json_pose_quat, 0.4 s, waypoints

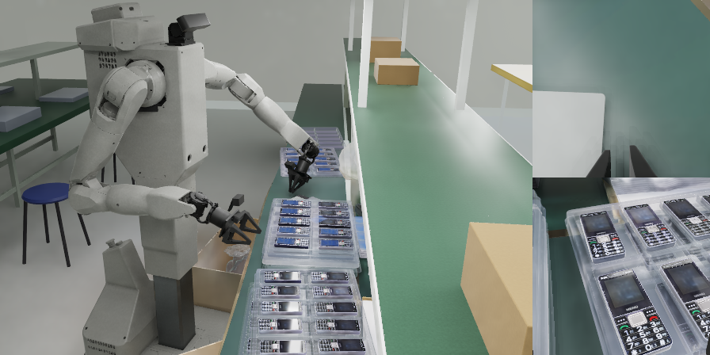R 448 -251 171, 93 -1 -37, 0 -100 2, 89. L 350 503 35, -23 -60 -77, -92 38 -2, 10. Camera 996 -1664 920, -31 89 -34, 94 34 0
{"right": {"position": [0.448, -0.251, 0.171], "rotation": [0.008, 0.827, 0.006, 0.562], "gripper": 0.089}, "left": {"position": [0.350, 0.503, 0.035], "rotation": [0.279, 0.521, -0.782, 0.196], "gripper": 0.010}}

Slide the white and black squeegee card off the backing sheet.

{"right": {"gripper": 0.090}, "left": {"position": [0.348, 0.503, 0.017], "rotation": [0.283, 0.519, -0.783, 0.193], "gripper": 0.011}}
